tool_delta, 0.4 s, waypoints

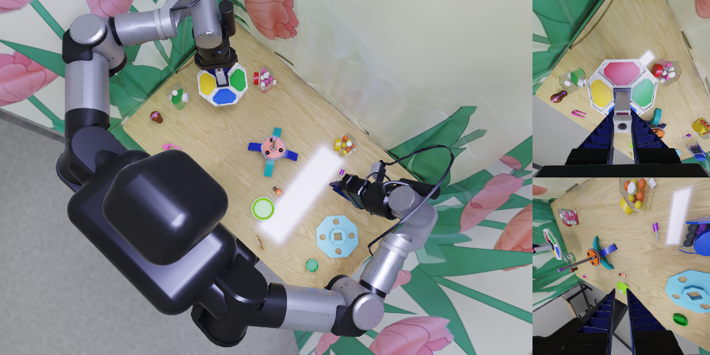R 211 1045 106, -47 82 33, 60 57 -56, 22. L -145 1043 469, -1 100 0, 99 1 13, 26. Camera 1235, 0 99 13, 100 0 0

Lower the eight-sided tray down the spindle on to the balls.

R500500500500500500499 L434541378499500469474
